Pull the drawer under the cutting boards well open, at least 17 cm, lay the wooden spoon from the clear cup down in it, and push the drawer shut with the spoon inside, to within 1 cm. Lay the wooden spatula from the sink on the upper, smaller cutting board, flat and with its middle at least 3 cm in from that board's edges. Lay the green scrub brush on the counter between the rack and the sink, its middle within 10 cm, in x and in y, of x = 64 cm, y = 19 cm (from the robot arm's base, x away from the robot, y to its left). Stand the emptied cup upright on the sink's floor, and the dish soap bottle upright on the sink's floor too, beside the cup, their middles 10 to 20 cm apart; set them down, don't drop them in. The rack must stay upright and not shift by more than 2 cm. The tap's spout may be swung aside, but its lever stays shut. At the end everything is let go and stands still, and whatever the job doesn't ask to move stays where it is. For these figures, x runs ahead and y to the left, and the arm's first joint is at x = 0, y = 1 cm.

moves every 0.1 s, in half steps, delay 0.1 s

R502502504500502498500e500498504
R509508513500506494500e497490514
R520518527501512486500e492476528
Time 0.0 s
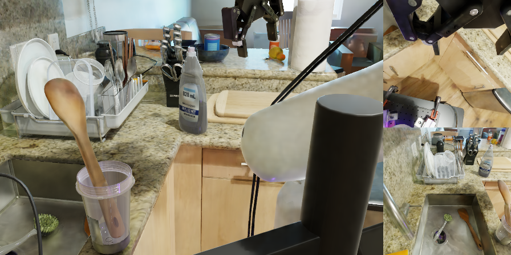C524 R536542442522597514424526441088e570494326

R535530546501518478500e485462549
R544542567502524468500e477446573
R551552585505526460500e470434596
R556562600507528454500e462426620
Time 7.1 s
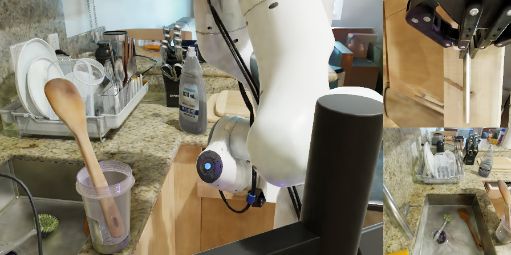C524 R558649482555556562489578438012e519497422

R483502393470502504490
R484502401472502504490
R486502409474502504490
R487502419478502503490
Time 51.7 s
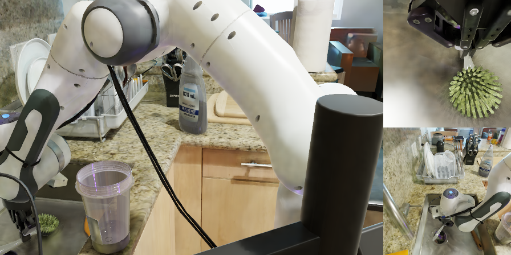C524 R393663446491599509574512434007e480523407

R504500496
R504480496
R502460496
R502444496
R502430498
R502438496
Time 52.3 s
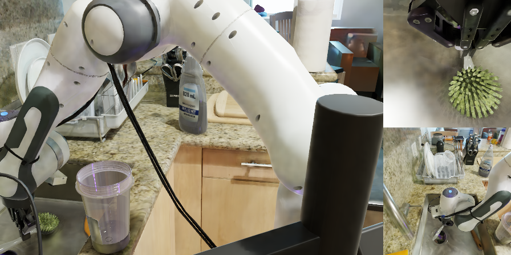C524 R392661446492599509574512434006e481522406

R506454496
R510470493
R512482493
R513484491
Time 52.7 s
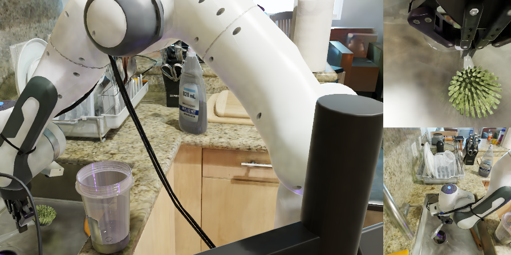C524 R391656447492599509574512434006e482520406

R510482493
R508482495
R506484496
R504490498
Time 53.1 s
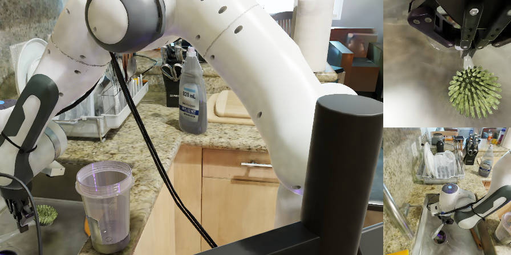C524 R393655446492599508574511433006e483518406

R502496498
hold
R496504500
R494506502
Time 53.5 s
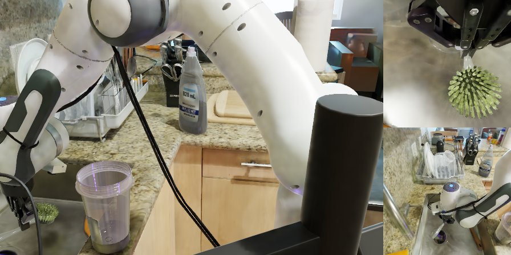C524 R394654446492599508574511433006e484517406

R494504502
R494504502
R496504502
R496504502
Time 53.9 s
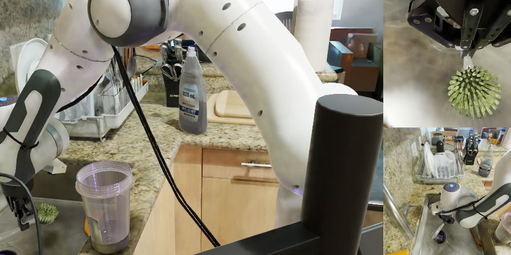C524 R393654445492599508574512433006e484516406

R496504502
R496504502
R504474504500504500494
R511442509500506500494
R543416523498518500494
R574394535498530498494
R600400541496538496494
R610410539494540494494
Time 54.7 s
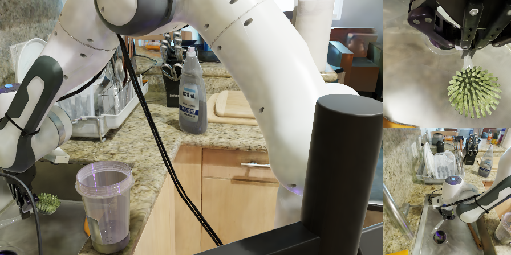C524 R396645450490599508568513428006e487511406

R610424533495540492494
R587446520497530492494
R595438526494536494494
R604424537494544494494
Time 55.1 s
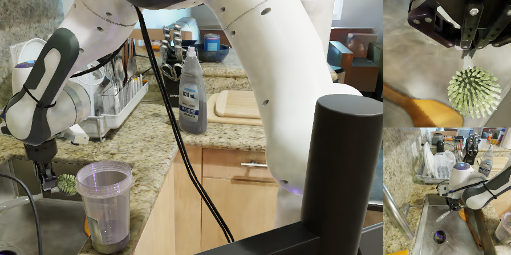C524 R408636457492599507556511418006e495502405

R612422537492546493494
R616422534494544494494
R611430523494542494494
R588448508494532494494
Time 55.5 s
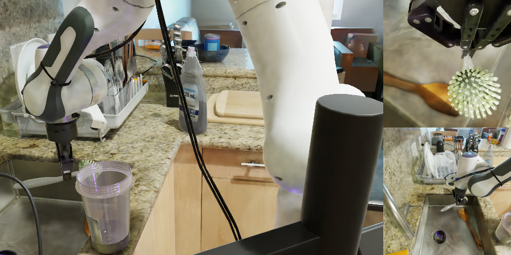C524 R420627465494600506538508408006e503495404

R586458502494530496494
R590464502494532496494
R602464507494536496494
R588468504496530496494
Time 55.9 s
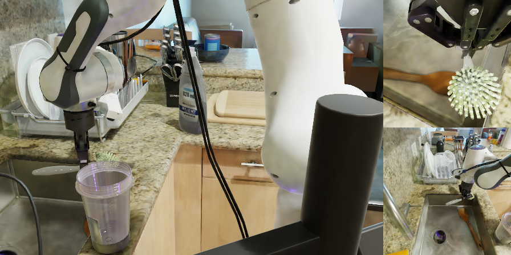C524 R431622468496600505525506403006e509490402

R583464515496532496494
R578462527494536496494
R572464531494534496494
R561466550494534496494
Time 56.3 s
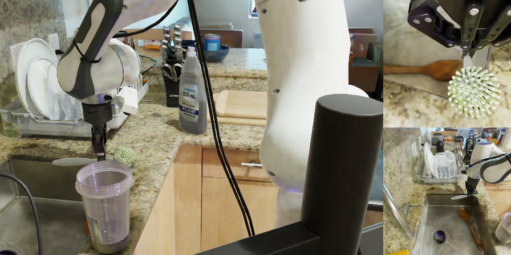C524 R442619472497600504511504401006e514487401

R548468563494534496494
R537468575494536496494
R520474559494528496494
R508490561494524496494
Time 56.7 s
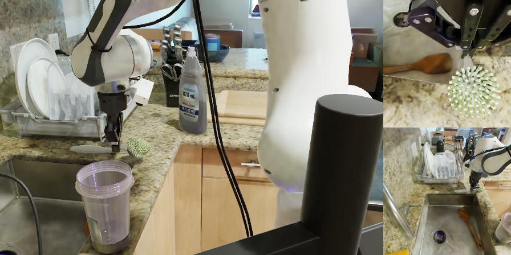C524 R450615481498600503496503400006e516487403

R500506558494522496494
R496516560494520494494
R497528550496518494494
R495532540496514494494
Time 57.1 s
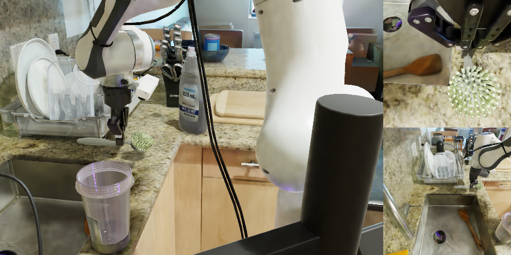C524 R451615489498600501488501401006e515489406

R496532528496510496494
R495526522496508496494
R495520520498508496494
R495516518500506496494
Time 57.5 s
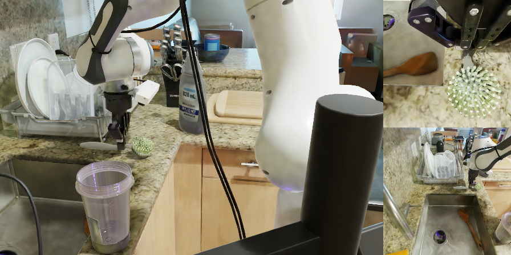C524 R451620492499600500485500401006e512492410

R497516514500506498494
R497516514500506498494
R497512512500506498494
R495508514500506498494
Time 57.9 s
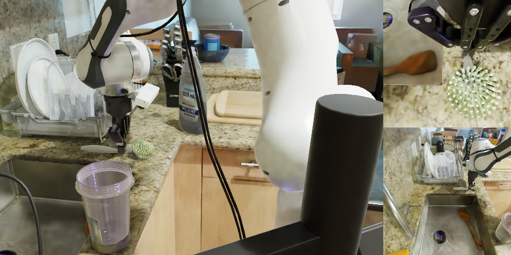C524 R451623492500600500485500401006e510494411

R495502514500506498494
R495500514502506498528
R495500512500506498528
R497500512500506498526
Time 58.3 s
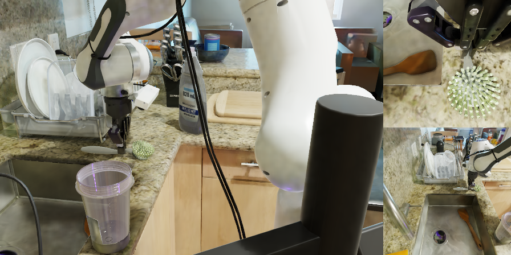C524 R451623492500600500485500401012e510494411

R497500510500504498517
R500500506500504498509
hold
hold
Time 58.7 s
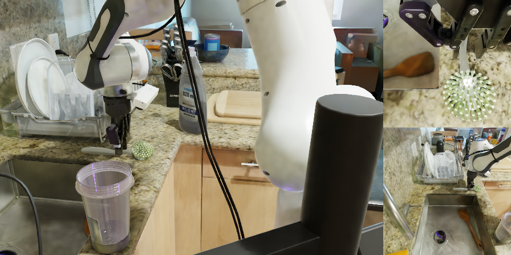C524 R450623494499600500482500402034e509495412

R504498498
R504498498
R504498498
hold
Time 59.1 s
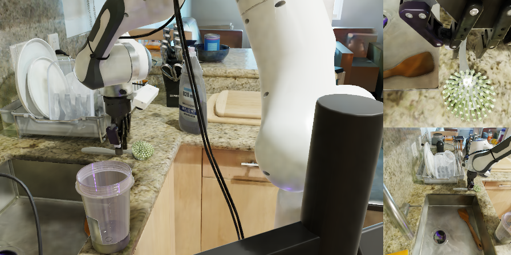C524 R450624494500600500482500402034e509495412

hold
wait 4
R500472498
R500444496
R497438480500508498500
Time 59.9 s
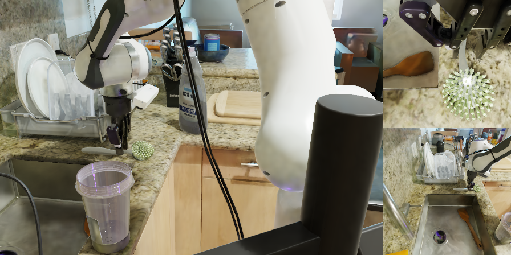C524 R450623494501600500482500402034e510495412

R497440460498518498500
R494466431498530494500
R494494411497540492500
R495518397497546490500
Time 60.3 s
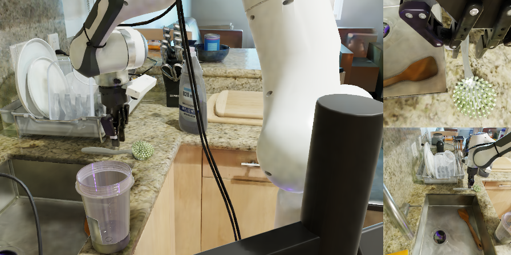C524 R448616490503600499473500404034e511492408

R495530395497550490500
R490530401497552490516
R488528409497552490516
R481528417497552490512
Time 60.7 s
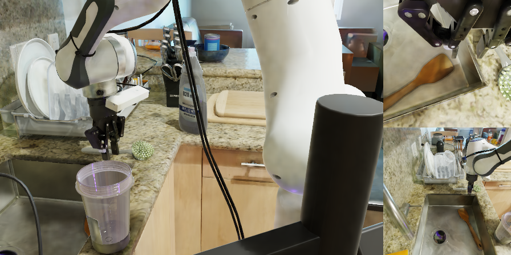C524 R445620476508600496450500414041e508491404

R473532422495552490500
R465544426495552490500
R456556429495552490500
R461548449494540494500
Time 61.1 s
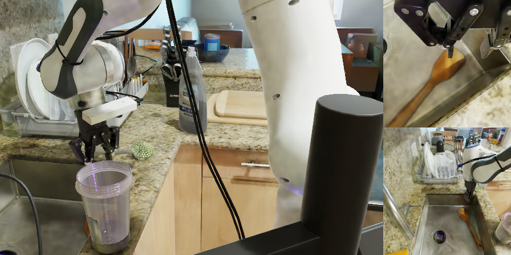C524 R441624464512599492430503429049e505492401

R459552451494540494500
R457554449494542494500
R465542460494534496500
R471542450494538494500
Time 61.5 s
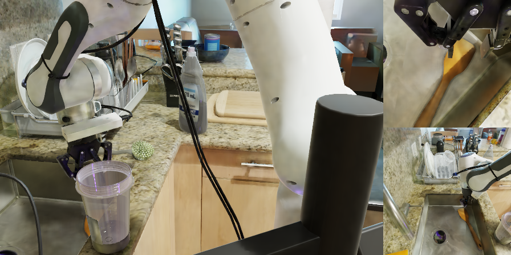C524 R437631456515598488417506444049e500496401

R478542442492544493500
R492538431493550491500
R507536424493552491500
R519538429495548492500
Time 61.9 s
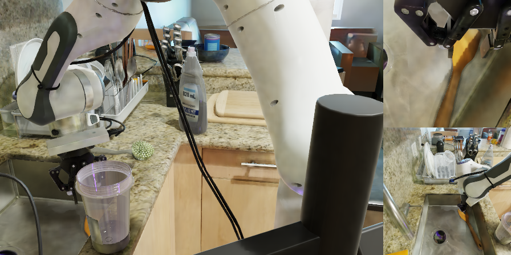C524 R434637449516597483408509462049e496498400

R526540438494540494500
R527538450496534496500
R520532465498524500500
R513532479498518502500
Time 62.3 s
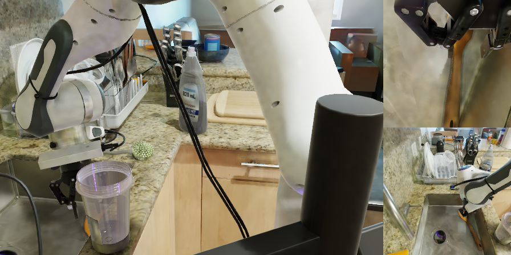C524 R437641440518596478403513479049e495499398

R507530484500512504500
R503530488500510504500
R503530490500508504500
R501530490500508504500
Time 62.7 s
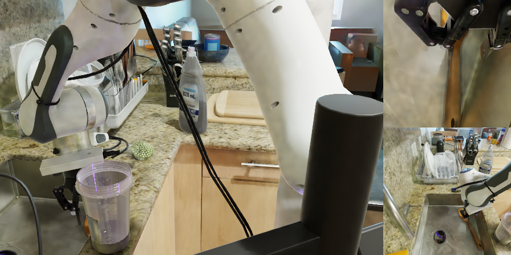C524 R439645439518595476403514483049e494499398

R501530490500508504500
R499530488500508504500
R499524490500508504500
R497518490500506506500
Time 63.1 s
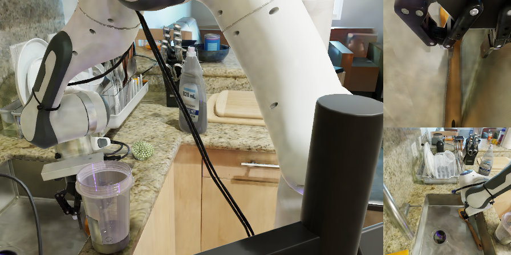C524 R440648438518595476402515484049e493501399

R495514490500506506500
R495510490500504506500
R495510490500504506500
R497510490500504506500
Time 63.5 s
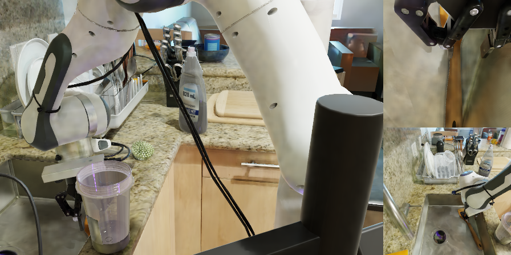C524 R440648438518595476402515485049e493501399

R499508490
R500506494
hold
hold
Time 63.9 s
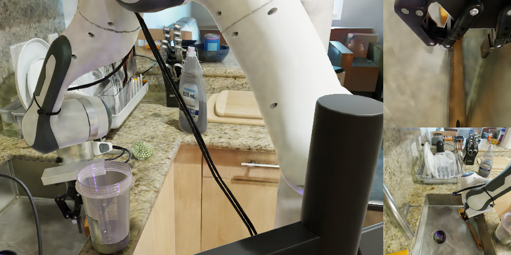C524 R440650437516596476402513487049e493501399

hold
hold
hold
hold
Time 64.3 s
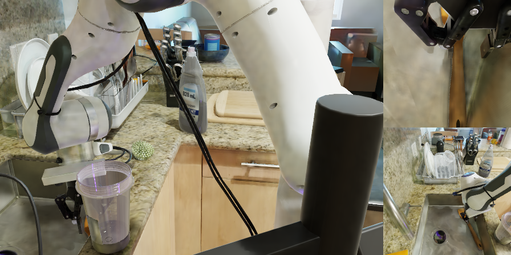C524 R439650437515596476402512487049e493501399

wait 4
R497524508500502496500
R495550514501504492500
R495564514501504492500
R491572513501504492500
R489566511502504494500
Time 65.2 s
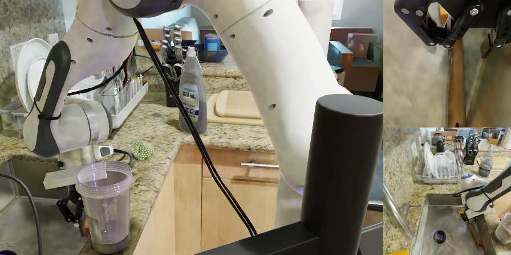C524 R440654438517595475402514487049e491504400

R485556509
R486538507
R486524505
R486514505
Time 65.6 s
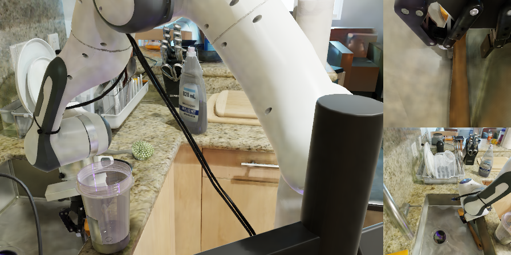C524 R441660438518595476402515487049e487508401

R486510505
R488510505500502500460
R490510503500502498460
R496510502500502498460
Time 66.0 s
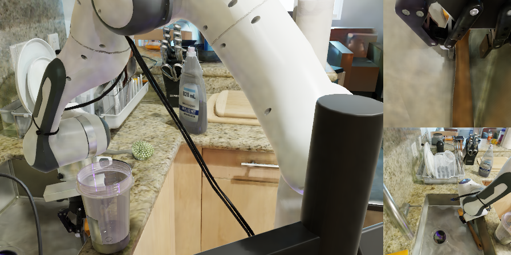C524 R439661439518595476402515488041e487509401

R498506500500502498463
R500502500500500498472
R502498500500500500481
R508502497498500498491
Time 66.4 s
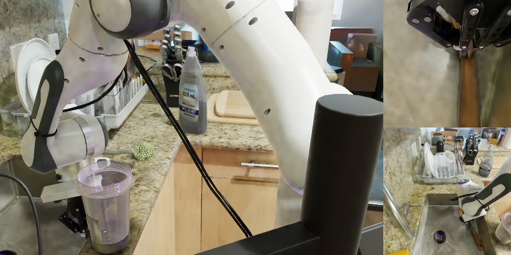C524 R438662439518596476402515489005e486510402

R508502497
R508502497
R508502497
R508502497
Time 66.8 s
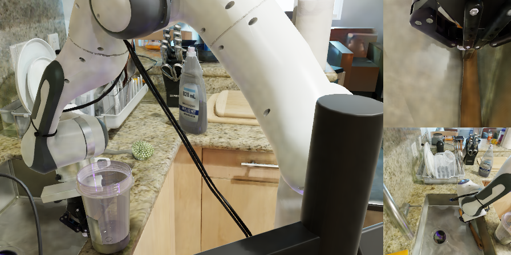C524 R438662439518595476402515489000e486510402

R506502498
R506502498
R504502498
R504482498
R504462498
R502446498
